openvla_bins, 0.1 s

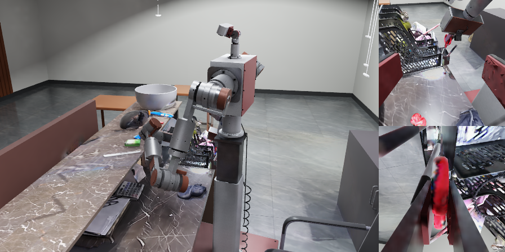R 183 137 2213, -9 61 79, -94 -31 14, 9. L -60 64 1876, 53 6 85, 83 18 -53, 70. Camera 1043, 0 -94 -34

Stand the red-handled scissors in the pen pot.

128 132 129 130 127 131 10 128 128 128 128 128 128 213
